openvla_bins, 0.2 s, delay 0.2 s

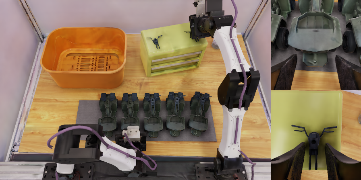R 274 -255 1032, -16 -23 96, 97 -20 11, 34. L -19 192 968, -3 -68 73, 100 -3 1, 68. Camera 969, -1 -51 -86

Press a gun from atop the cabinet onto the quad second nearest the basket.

128 128 128 128 128 128 0 128 128 128 128 128 128 86
